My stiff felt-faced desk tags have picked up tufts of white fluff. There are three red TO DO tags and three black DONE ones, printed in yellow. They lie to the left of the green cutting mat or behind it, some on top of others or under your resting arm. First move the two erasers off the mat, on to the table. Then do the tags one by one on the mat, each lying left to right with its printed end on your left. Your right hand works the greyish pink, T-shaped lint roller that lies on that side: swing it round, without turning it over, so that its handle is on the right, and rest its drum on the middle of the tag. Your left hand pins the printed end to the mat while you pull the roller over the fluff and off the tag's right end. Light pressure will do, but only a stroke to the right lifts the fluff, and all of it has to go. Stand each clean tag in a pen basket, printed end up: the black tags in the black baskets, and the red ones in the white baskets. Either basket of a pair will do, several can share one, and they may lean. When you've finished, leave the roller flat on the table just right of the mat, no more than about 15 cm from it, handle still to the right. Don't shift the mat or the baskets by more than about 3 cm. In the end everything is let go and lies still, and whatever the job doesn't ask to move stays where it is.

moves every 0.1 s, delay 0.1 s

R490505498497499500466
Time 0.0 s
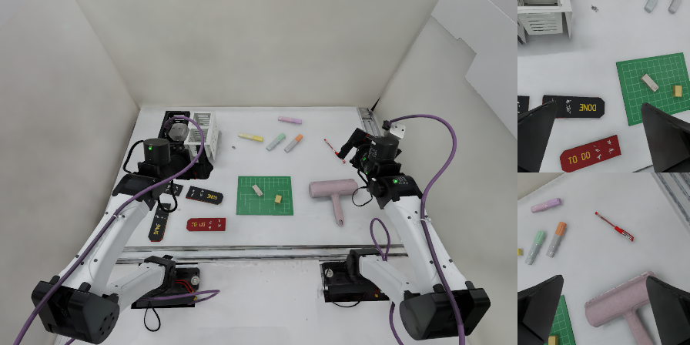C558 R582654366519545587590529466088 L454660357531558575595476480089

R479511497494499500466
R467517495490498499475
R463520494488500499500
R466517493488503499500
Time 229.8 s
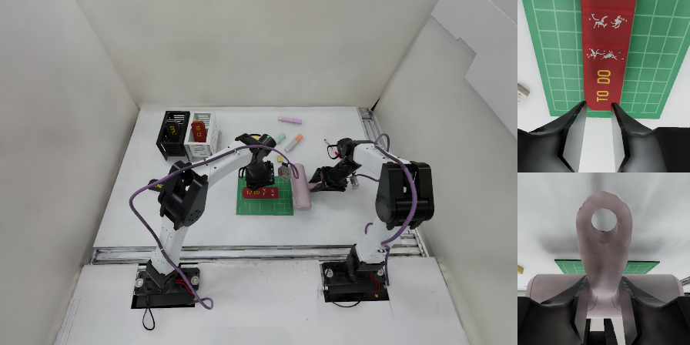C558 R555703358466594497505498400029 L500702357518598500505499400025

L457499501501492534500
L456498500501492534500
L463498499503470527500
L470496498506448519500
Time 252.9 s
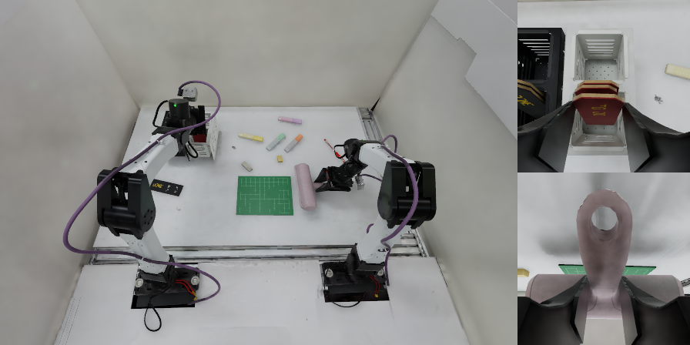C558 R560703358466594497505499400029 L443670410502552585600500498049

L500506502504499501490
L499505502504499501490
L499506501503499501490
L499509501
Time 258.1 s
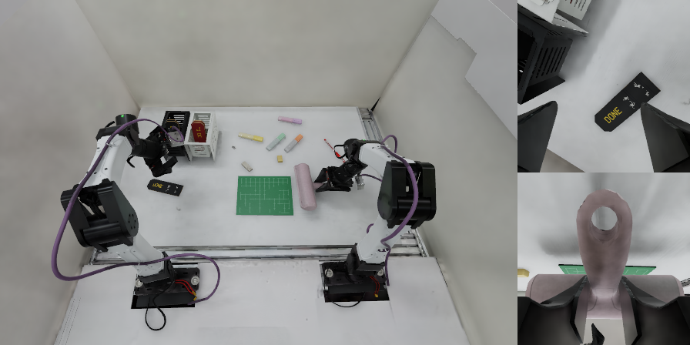C558 R560703358466594497505499400029 L420680373538584538543521412088

L493527473487529506500
L491528475487528508500
L490529475486527508500
L492520478488520505500
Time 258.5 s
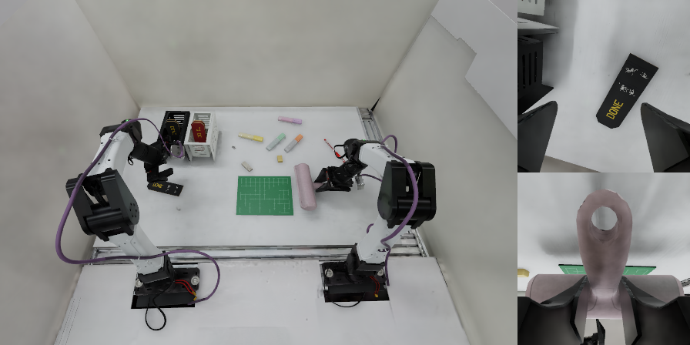C558 R560703358466594497505499400029 L418689369538590522516517403088

L493518480488518505500
L495515482489517504500
L496516482489516504500
L498513482489512502500
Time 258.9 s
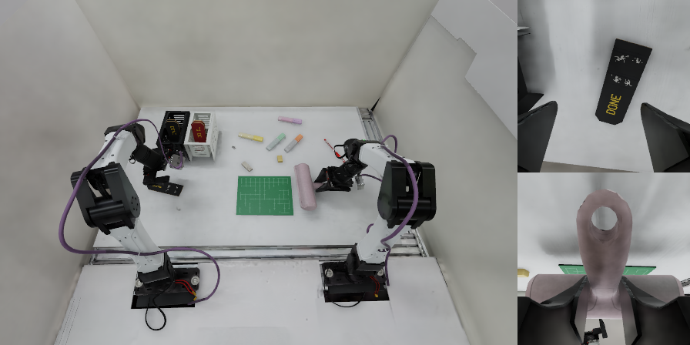C558 R560703358466594497505499400029 L415695367534594510497512401088

L500511483489511502500
L501510483490509501500
L502510483489509501500
L502511483489509501500
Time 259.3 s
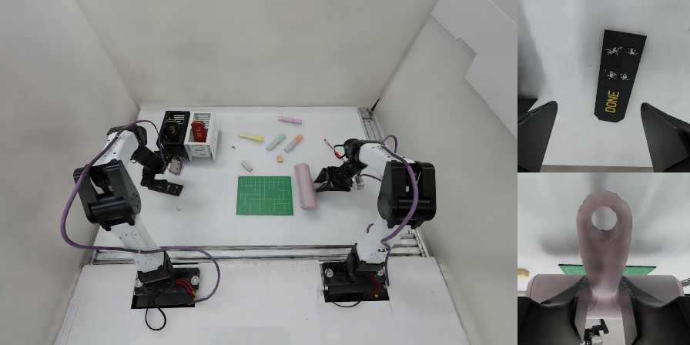C558 R560703358466594497505499400029 L412698366529595505488509401088

L503512483489509500500
L503512482489509500500
L504509483489507499500
L505506483490505499500
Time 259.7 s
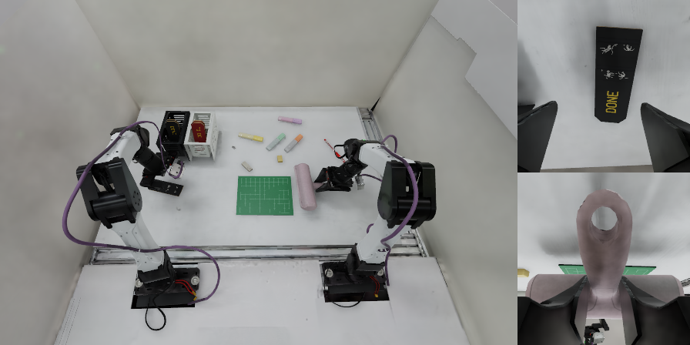C558 R560703358466594497505499400029 L412701365526597501480506402088

L506504483490503498500
L506502483490502497500
L506502483490501497500
L506502483490500497500
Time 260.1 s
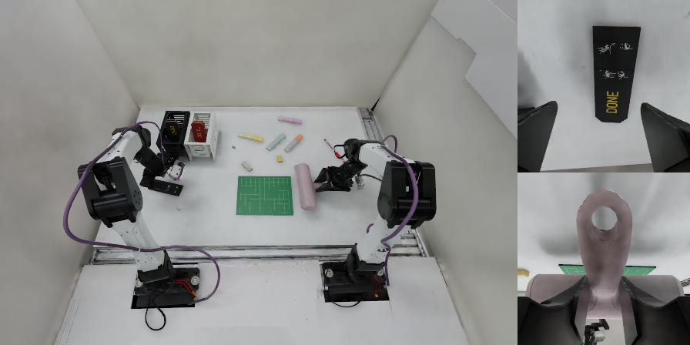C558 R560703358466594497505499400029 L411701365525597499477505403088

L505502484491500497500
L505500487493500497500
L504498490495500498500
L503498493497500498500
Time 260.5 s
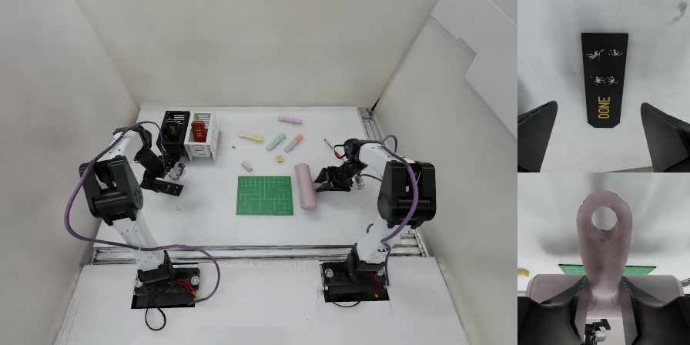C558 R560703358466594497505499400029 L412702362526596493477500403088

L502499496
L502500499
hold
hold
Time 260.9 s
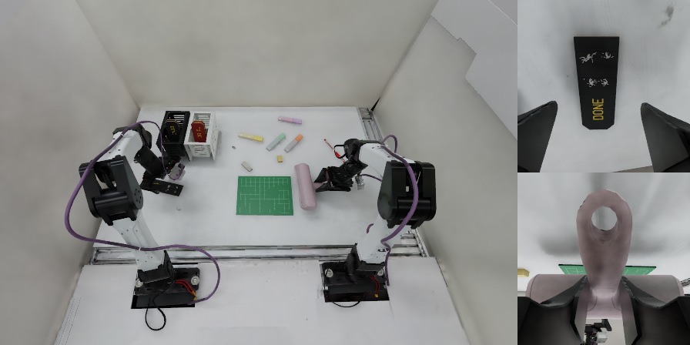C558 R560703358466594497505499400029 L413702361527596490476497403088

L501500502
L501500502
L500500502
hold
hold
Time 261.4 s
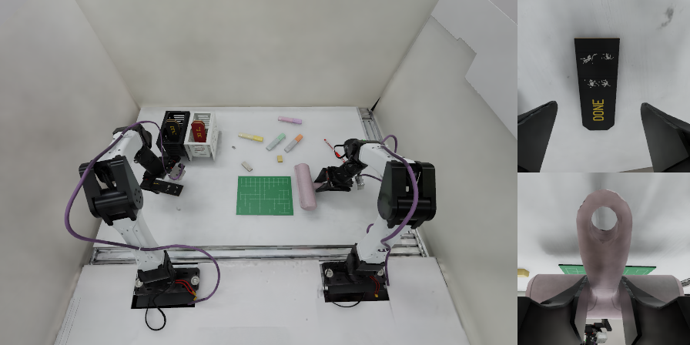C558 R560703358466594497505499400029 L413702361528596491476497403088

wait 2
L499508502
L499515502
L499516501
L500519499
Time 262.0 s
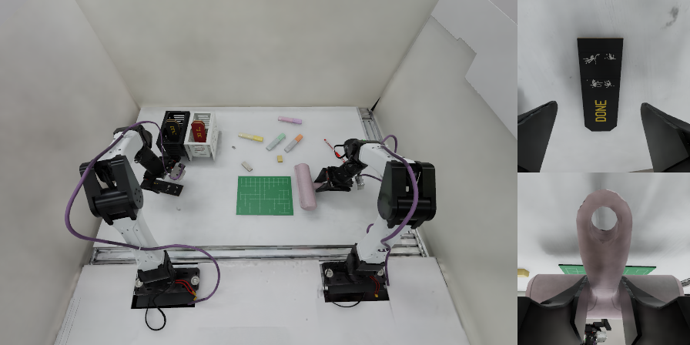C558 R560703358466594497505499400029 L413703362528596492476498403088

L500519497
L500519497
L500518497
L500515497
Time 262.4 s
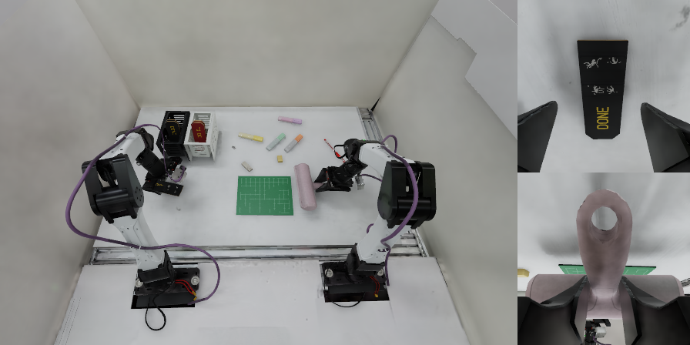C558 R560703358466594497505499400029 L413707362528596492476499403088

L500514497
L501514496
L501515495
L501513495
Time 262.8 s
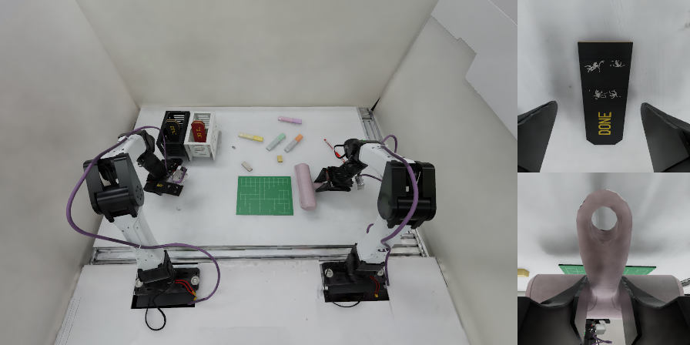C558 R560703358466594497505499400029 L413709363527596492476499403088

L500510495
L501507495
L501506494
L501506494
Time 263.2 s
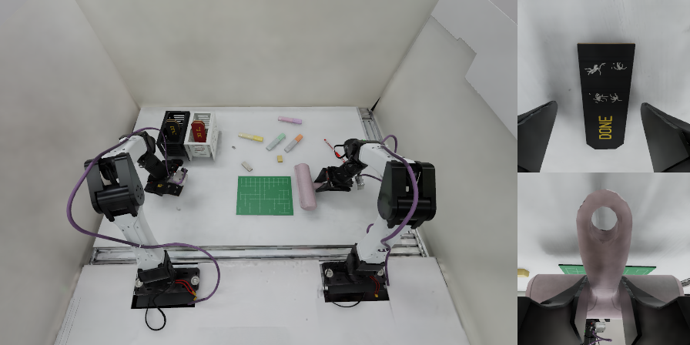C558 R560703358466594497505499400029 L413711363527596492476499403088

L501506493
L501504495
L501502497
hold
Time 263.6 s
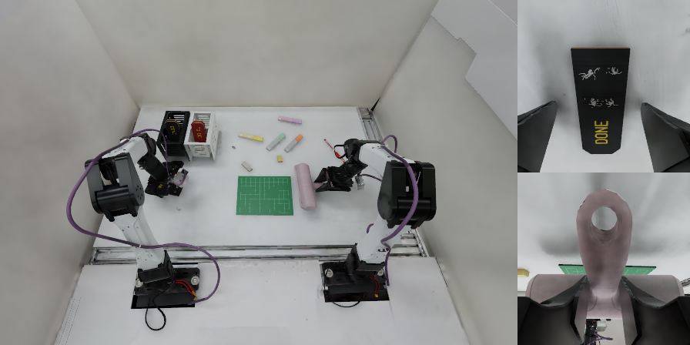C558 R560703358466594497505499400029 L413712362528596491476498403088

hold
L500501499500500500460
L500501499500500500460
L500500497499500500463
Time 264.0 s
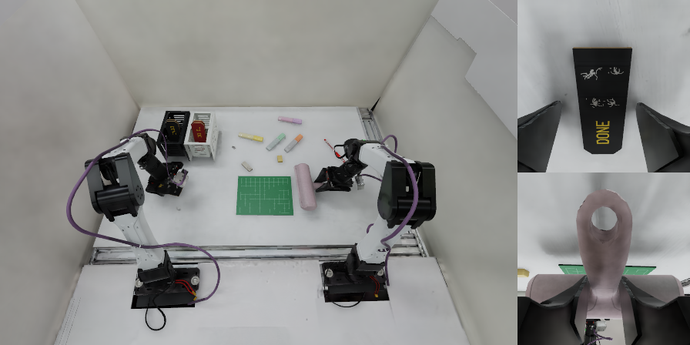C558 R560703358466594497505499400029 L413712362528596492476499403078

L500500497499500501489
L500500497499500501491
L499500497499500501492
L499500497499499501492
L499492497
L499484497
L508473496
L517461496499497500490
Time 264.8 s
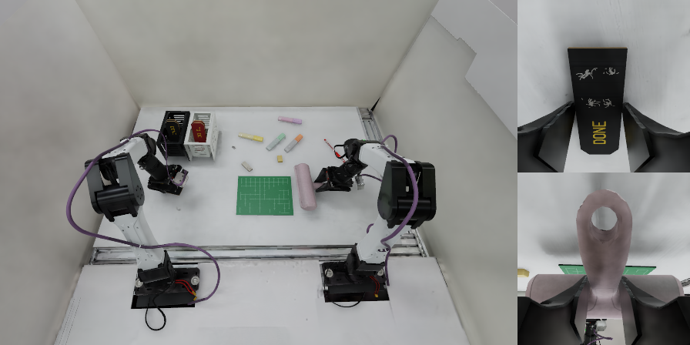C558 R560703358466594497505499400029 L413712362528596492476499403049

L529457497500496501490
L538456503503495501490
L540461505504495501490
L542470505504493500490
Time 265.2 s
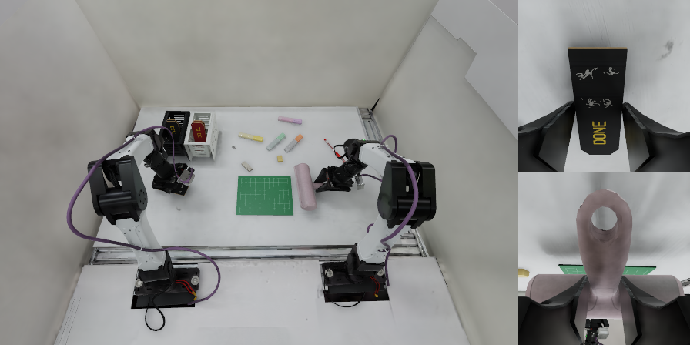C558 R560703358466594497505499400029 L422705359527595488476495403049

L544478504503492500490
L544482504504492499490
L547485504504492499490
L547486506505491498490
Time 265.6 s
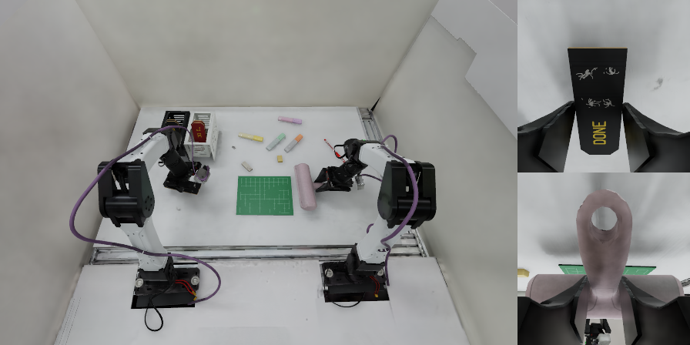C558 R560703358466594497505499400029 L433702358525596487477493403049

L546486508506491498490
L548486509507491497490
L549486509507491497490
L548485509507491497490
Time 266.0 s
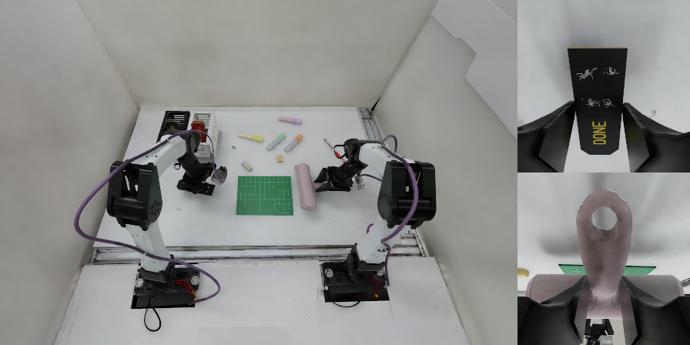C558 R560703358466594497505499400029 L448702356524596487481492402049

L550485510507491496490
L550485511507491496490
L550485513507491496490
L552485514507491496490
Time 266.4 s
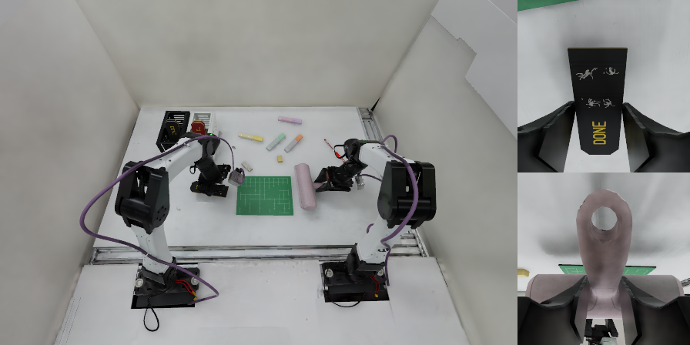C558 R560703358466594497505499400029 L462702354523597488485492402049

L554486516507491496490
L553490516506492496490
L553493515505492497490
L552493515505492497490
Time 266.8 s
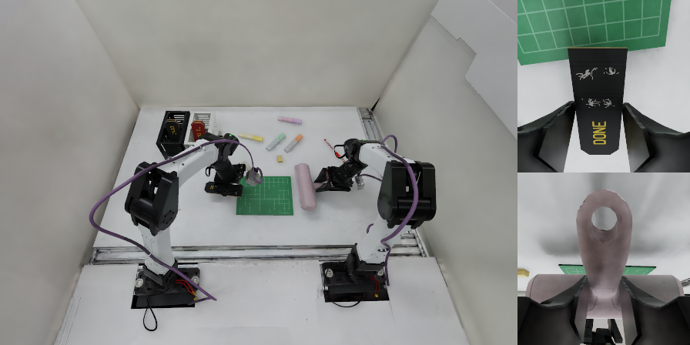C558 R560703358466594497505499400029 L475701354524597491488494401049

L552491515506492497490
L552493514506492497490
L553495514506492497490
L547496515506492497490
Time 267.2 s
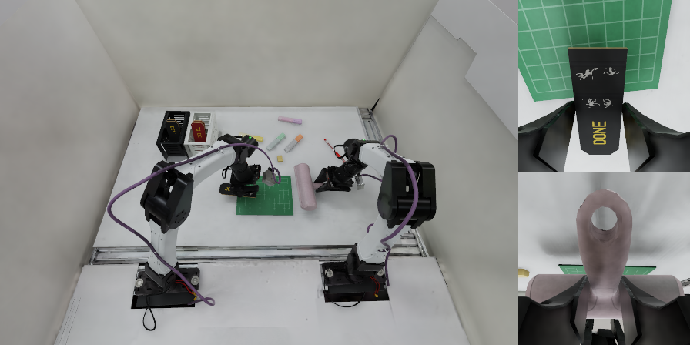C558 R560703358466594497505499400029 L490701353524597491491493401049

L544500515506492497490
L539501515506492497490
L535500516506493497490
L531501517507494497490
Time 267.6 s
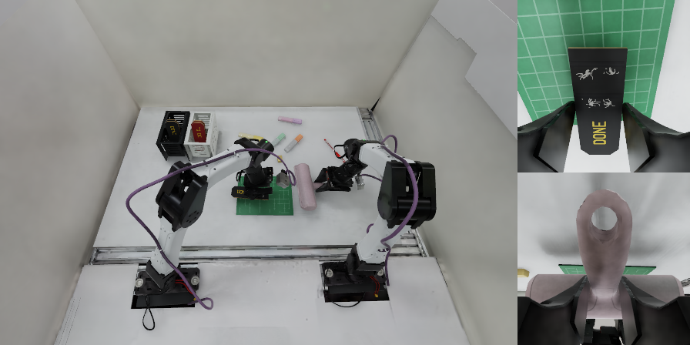C558 R560703358466594497505499400029 L501704352523597491495492400049

L528500517507495496490
L524499516507496496490
L521499517507497495490
L517499518507497495490
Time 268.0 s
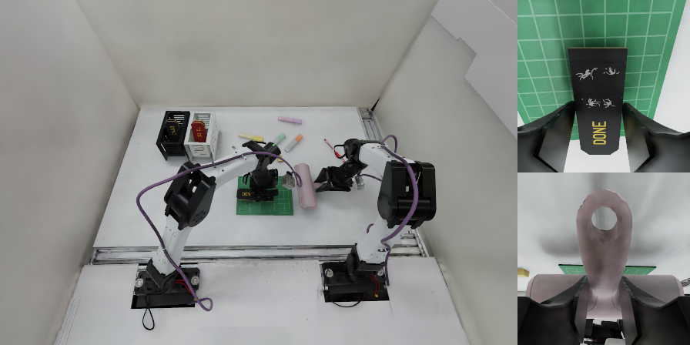C558 R560703358466594497505499400029 L505708351522597492498492400049

L515498519507498495490
L513500517507498496490
L512503515506498497490
L511502514506498497490
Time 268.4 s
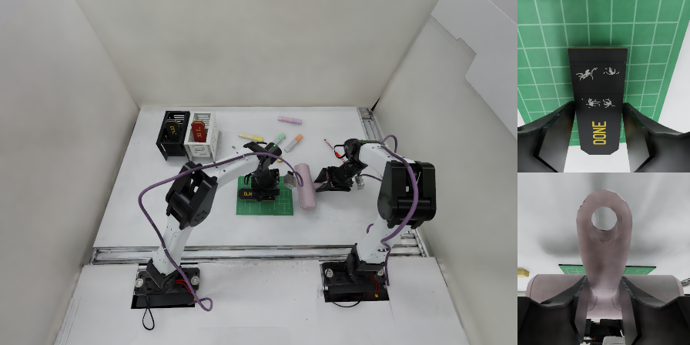C558 R560703358466594497505499400029 L506709352524597493499494400049

L510503513505498497490
L509504512505498497490
L509503512505499497490
L509502511505499497490
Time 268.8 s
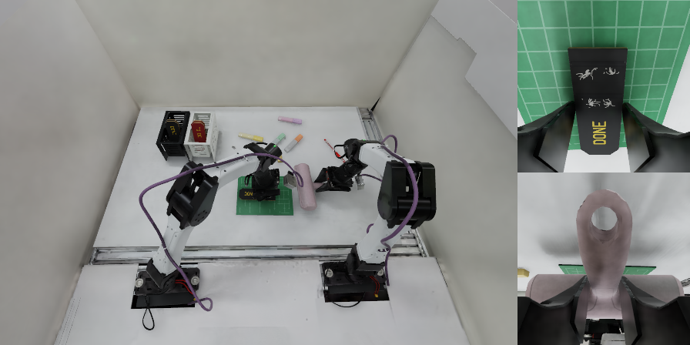C558 R560703358466594497505499400029 L507710353524597494499494400049

L509500511504499498490
L509500511504499498490
L509500512504499498490
L509500511504499498490
L509500511504499498490
L509500511505499497490
L508500511504499498490
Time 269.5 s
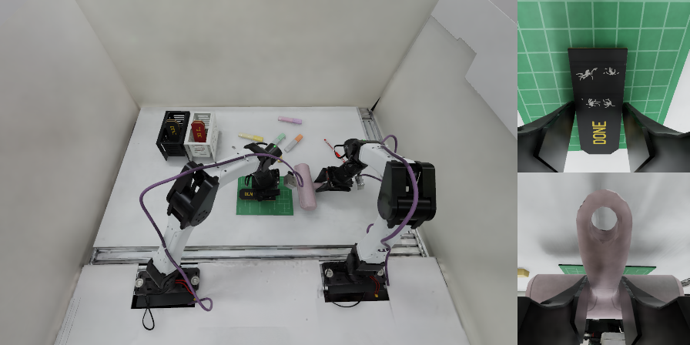C558 R560703358466594497505499400029 L507710353524597495500495400049

L506499509504499498490
L504497506503499498490
L502497504
L501497501
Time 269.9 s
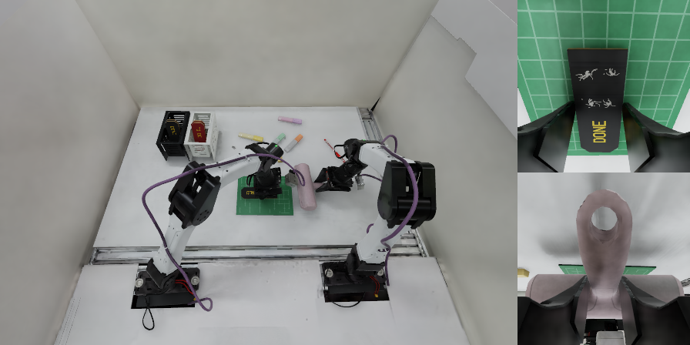C558 R560703358466594497505499400029 L509711356525597498501498400049

L497498497
L497498495
L497498495
L497498495
L497498495
L497498495
L497498495
L497498495
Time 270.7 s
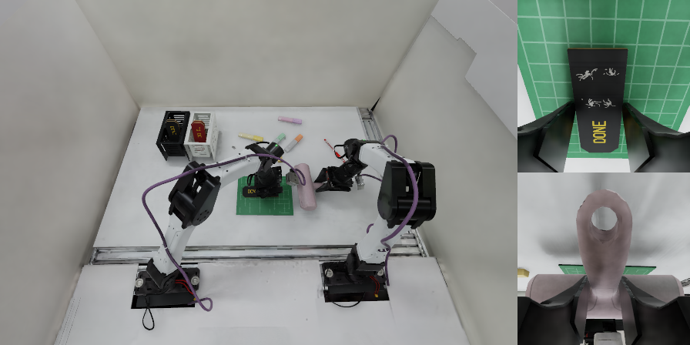C558 R560703358466594497505499400029 L510711357527596500501500400049

L497498495
L499498496
L499498496
L500498497
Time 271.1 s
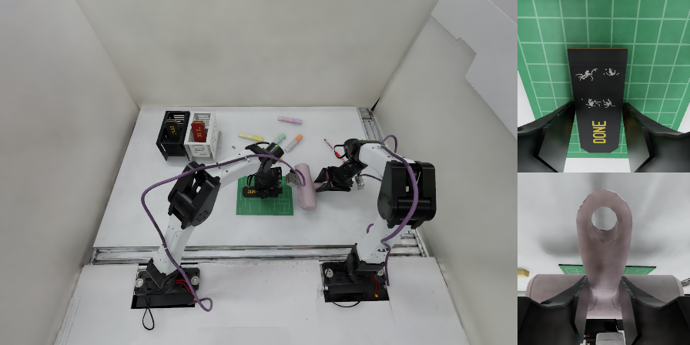C558 R560703358466594497505499400029 L510711357527596500500500400049

L499498497
L500498498
L500498499
L501498500
L501498500
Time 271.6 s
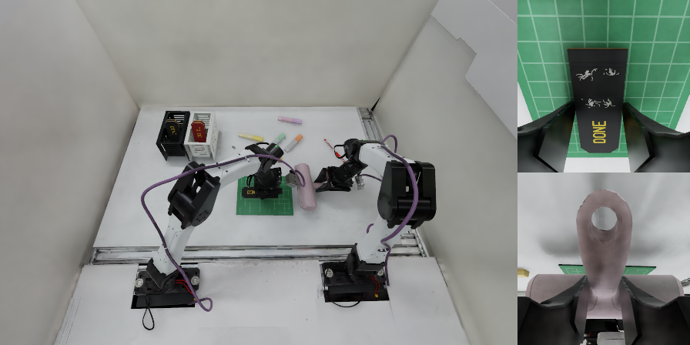C558 R560703358466594497505499400029 L509711356526596499500499400049

L501498501
L501498501
L501498502
L502498502
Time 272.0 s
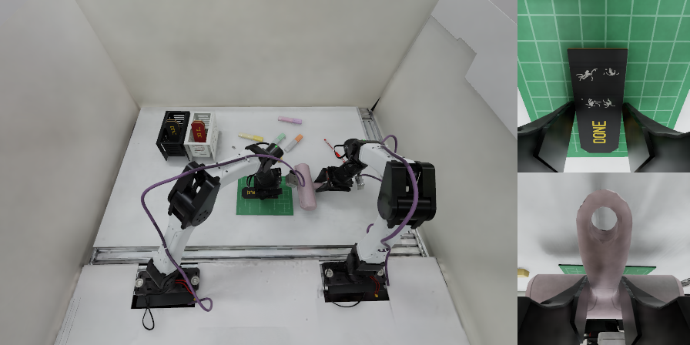C558 R560703358466594497505499400029 L509711355526596498500498400049

L502498502
L502498502
L502497502501500500520
L501497502501500500520
L501490503501500500517
L502484504
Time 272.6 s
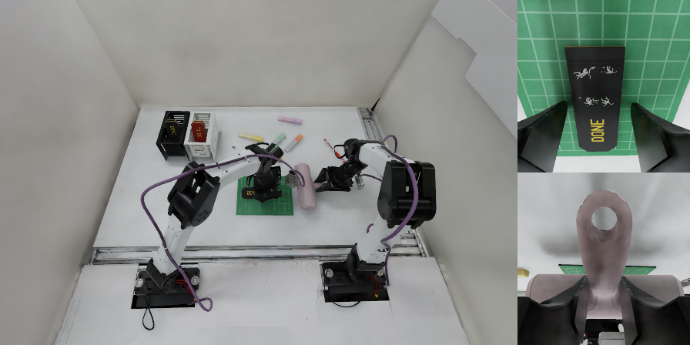C558 R560703358466594497505499400029 L509711355526597498500497400067

L495475505502499503500
L488468504502499507500
L474474504502497515460
L462483504502495522460
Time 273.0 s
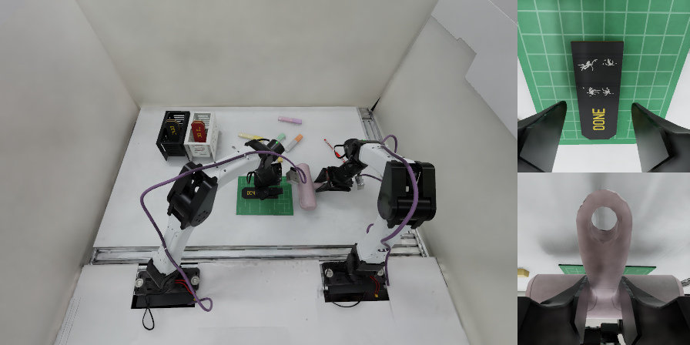C558 R560703358466594497505499400029 L509705355525597498501498400063

L452494504502493528467
L446501504501492532494
L444505506501492534500
L443510507500492536500
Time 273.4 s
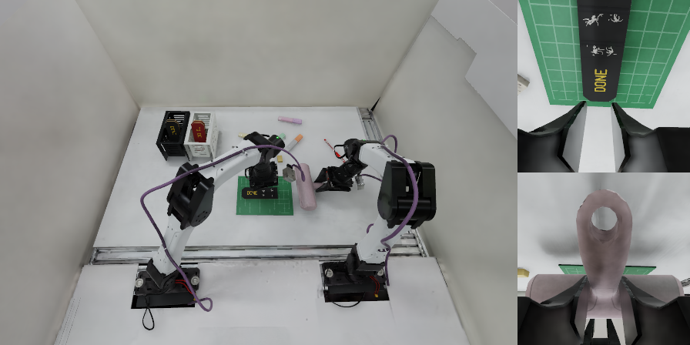C558 R560703358466594497505499400029 L500698356507600501506501400025

L454515505500470529500
L465516504502448520500
L476513504507430512500
L481511504510420508500
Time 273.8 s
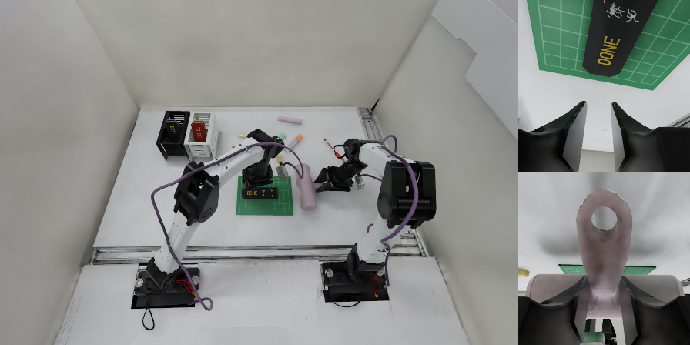C558 R560703358466594497505499400029 L491699356487599500532504405025

L486511504511416507500
L489513503511414506500
L492514504511412505500
L492514504511412505500
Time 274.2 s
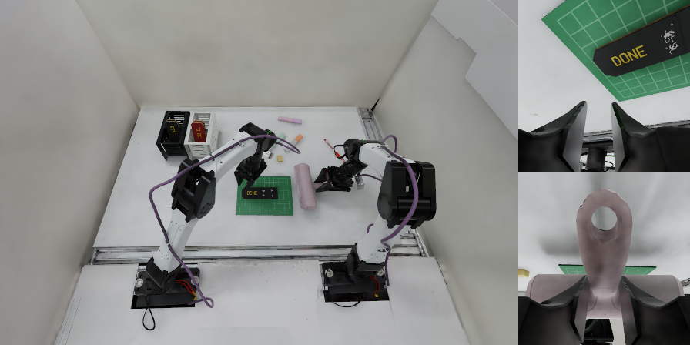C558 R560703358466594497505499400029 L489698357487599499588511455025

R489499500 L491513503512411505500
R477498500 L492509505514412504500
R463498501 L494502509516418504500
R455497503 L495499513517425503500
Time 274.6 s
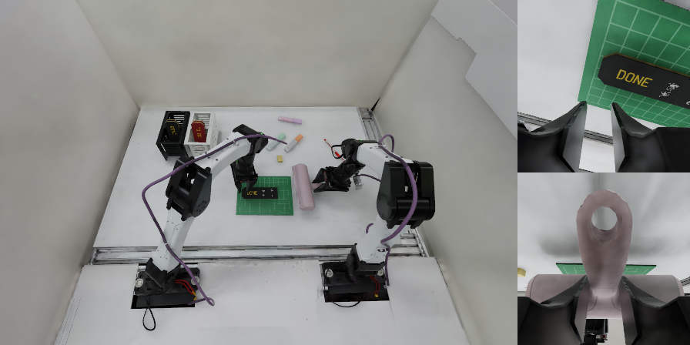C558 R557703357466594496506498400029 L488701355485599493593516533025

R457496505501503500490 L495502515515434504500
R457495507501504500490 L492506513513437504500
R456494510502505500490 L491508513512439505500
R455494512503505500490 L490508511512440505500
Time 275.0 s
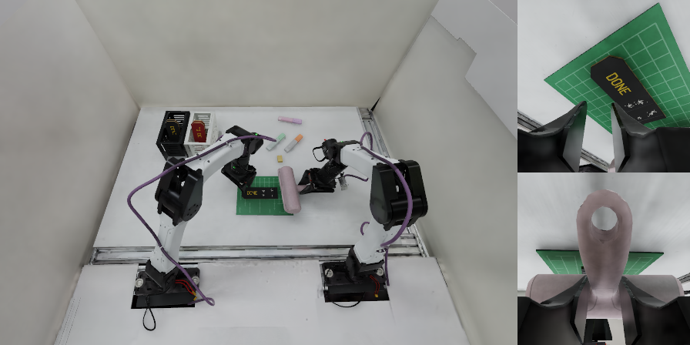C558 R545703356467594494509496400029 L489700355488599496561510579025

R454495515503505500490 L490510512510456505500
R458498515502505500490 L490513511508472505500
R463500515502505500490 L491516510505486505500
R475500514503505500490 L491515508504493505500
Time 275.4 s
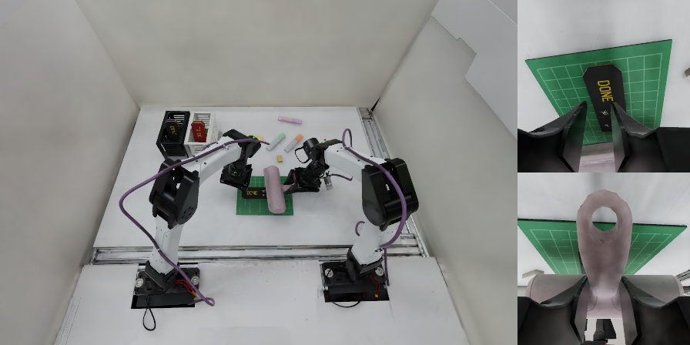C558 R529702355467594493509496400029 L488701356489599497517504598025

R480501513503505500490 L491515506503497505500
R482502513504505500490 L490516505502498506500
R482503513504504500490 L490516504502499506500
R481503513504503500490 L490515504502500506500
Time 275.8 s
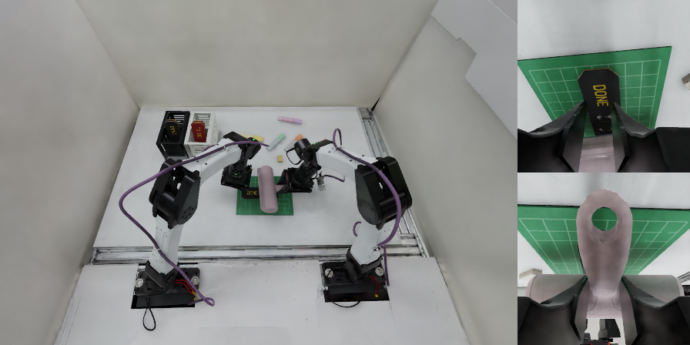C558 R524703355467594493507495400029 L488703357490599499512503599025

R484501513504502500490 L489516503501500506500
R486501514504502500490 L489515503501501506500
R487501513504502500490 L489515503501501506500
R487502512504502501490 L489516503501501507500
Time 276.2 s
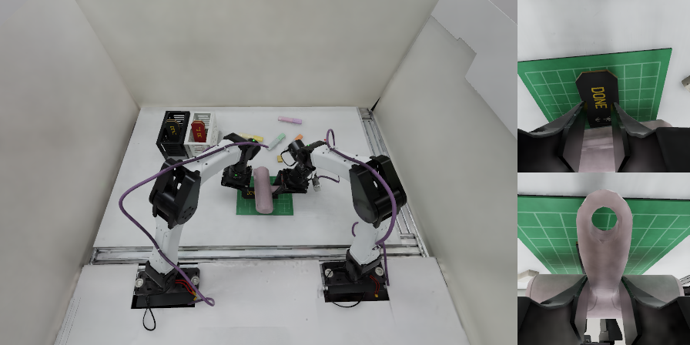C558 R520704356467594493506495400029 L488704357490600499512502599025

R487503512504502501490 L489516502501500507500
R490501512505502501490 L489515502500500507500
R492499512505502501490 L488514502500500507500
R494498512504502501490 L489513502500501507500
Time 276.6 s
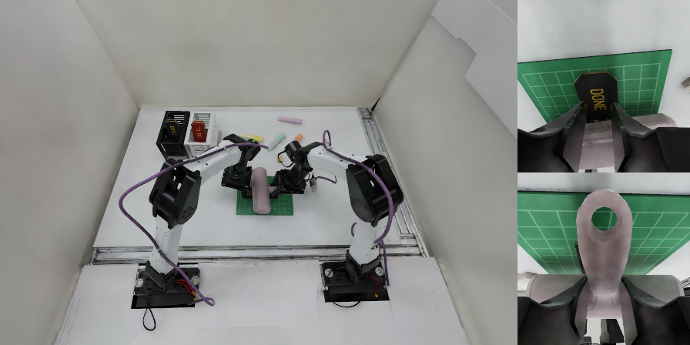C558 R518706356467594493506495400029 L489705357490600500512502599025

R495498511504501500490 L489514502500501507500
R495498510504501500490 L489513502500501507500
R495498510504501500490 L489513501500501506500
R495498509503501501490 L491513500499501505500
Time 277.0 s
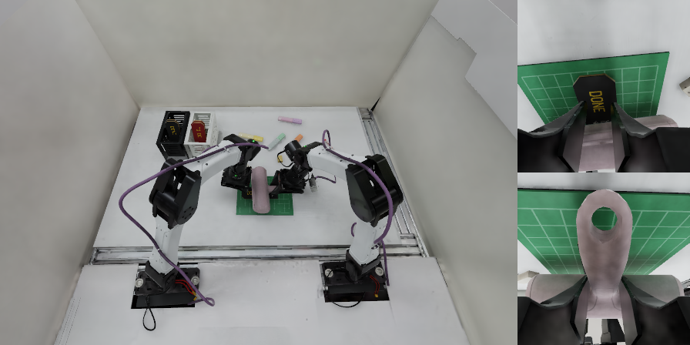C558 R518706356467594494505496400029 L488705358489599501512501599025

R497499507 L494511499499501504500
R498500505 L497507500
R500500502 L499503500
L500500500
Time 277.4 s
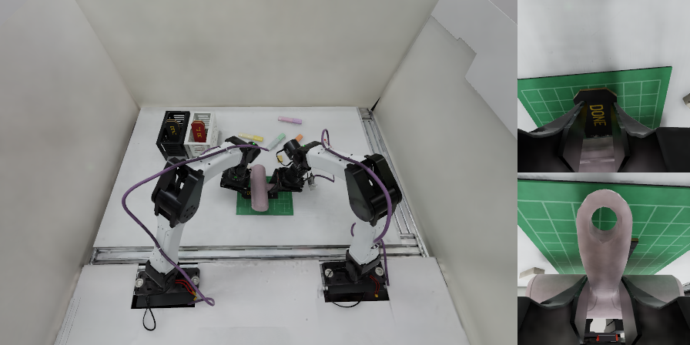C558 R517705358467594496505498400029 L486708358484599500512502599025

hold
hold
L499501497
L497504494
L497506495
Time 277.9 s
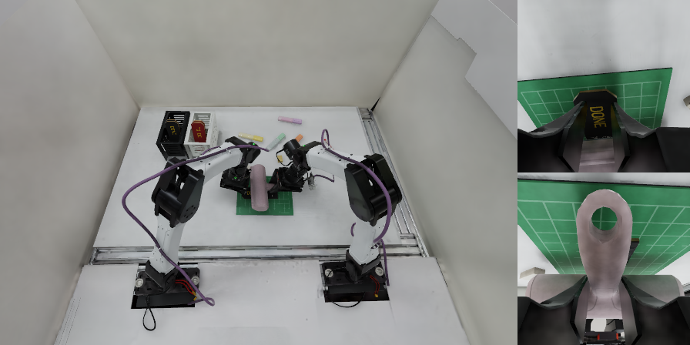C558 R517705358467594497504498400029 L485709357484599500512502599025

L499505498
L498507499
L497512499
R500504500 L497515499
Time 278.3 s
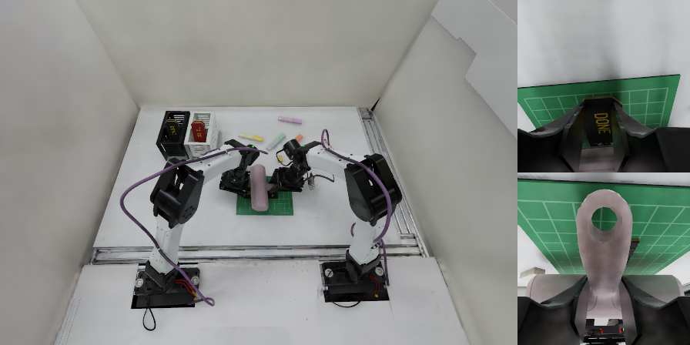C558 R517705358467594497504498400029 L485711356484599501513502599025

R500508500 L497518500
R500512500 L496518499
R500516499 L496518499
R502519497499500498490 L496517498497499501500
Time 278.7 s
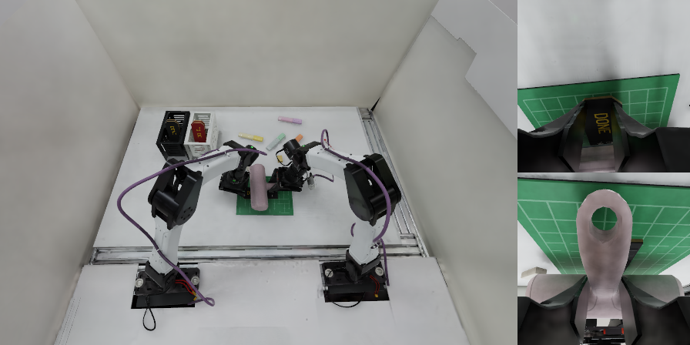C558 R516706359466594497504499400029 L485711356485599502513500599025

R504520495499500496490 L496517498497499501500
R507520494499500494490 L496517498497499501500
R509519493499500492490 L496517499497499501500
R509517493499500492490 L496517499497499501500
